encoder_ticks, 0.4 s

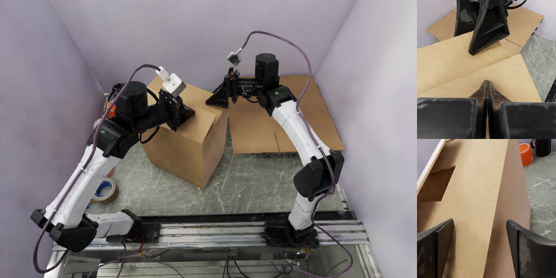R joints 23 105 109 -21 -56 10, 376 13 379, 17 97 -16, 89 -22 -40, 71. L joints -31 70 91 -36 20 5, 271 73 424, 60 -77 -22, -79 -61 1, 0. Camera -178 9 956, 55 2 -83, 3 -100 0
2314,3238,3291,1808,1409,2164,71,1696,2845,3086,1643,2273,2100,0

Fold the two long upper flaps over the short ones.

2313,3236,3290,1818,1406,2165,71,1696,2854,3056,1629,2268,2125,0
